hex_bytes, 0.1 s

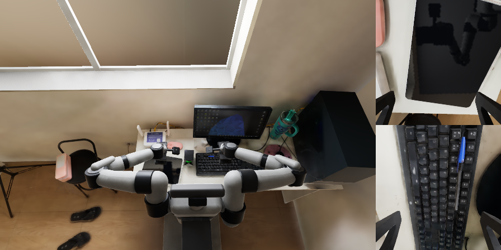R 216 1150 453, 1 100 1, 0 -1 100, 89. L -155 1152 449, -1 100 1, 3 1 -100, 89. Camera 1300, 0 86 51, 100 0 0

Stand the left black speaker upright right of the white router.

80080080080080080002F8347F78017FC84780002A
